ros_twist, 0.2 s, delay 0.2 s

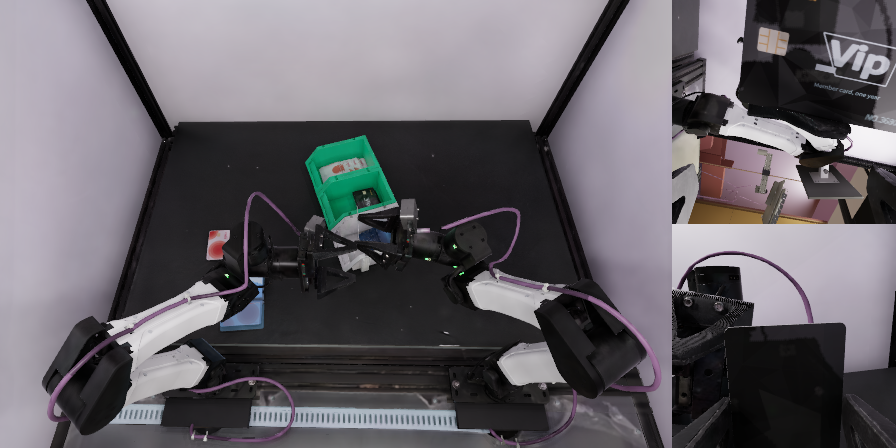R 222 -15 286, 14 98 17, 99 -13 -4, 53. L 162 10 275, 0 -100 0, 23 0 97, 86. Camera -170 11 970, 51 3 -86, 2 -100 -2

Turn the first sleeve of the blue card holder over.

right_twist: {linear: {x: 0.000, y: 0.000, z: 0.000}, angular: {x: 0.00, y: 0.00, z: 0.00}}
right_gripper: {position: 0.051}
left_twist: {linear: {x: -0.003, y: -0.002, z: -0.004}, angular: {x: 0.02, y: -0.01, z: 0.01}}
left_gripper: {position: 0.087}
